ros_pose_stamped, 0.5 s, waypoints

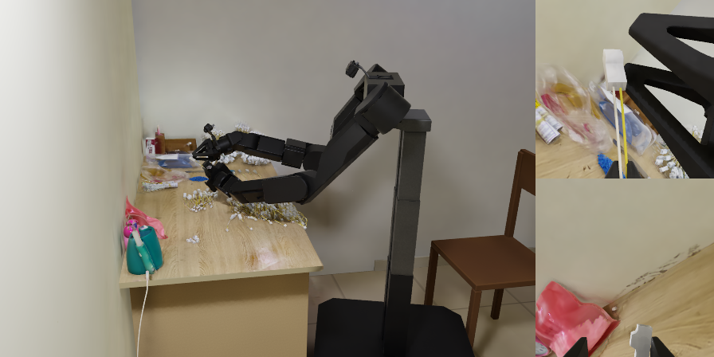R 671 -89 189, 85 47 -25, 21 -72 -66, 32. L 634 -89 137, 75 -64 16, -57 -51 64, 3. Camera 123 1777 798, 13 -93 -34, -99 -14 0
right_pose: {position: {x: 0.6706, y: -0.0895, z: 0.1887}, orientation: {x: -0.783, y: 0.096, z: -0.496, w: 0.361}}
right_gripper: {position: 0.0323}
left_pose: {position: {x: 0.6338, y: -0.0887, z: 0.1369}, orientation: {x: 0.648, y: 0.002, z: 0.580, w: 0.494}}
left_gripper: {position: 0.0032}

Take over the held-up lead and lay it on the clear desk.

right_pose: {position: {x: 0.6568, y: -0.1091, z: 0.2036}, orientation: {x: -0.788, y: 0.092, z: -0.495, w: 0.356}}
right_gripper: {position: 0.0337}
left_pose: {position: {x: 0.6176, y: -0.0709, z: 0.1233}, orientation: {x: 0.661, y: -0.003, z: 0.572, w: 0.486}}
left_gripper: {position: 0.0000}
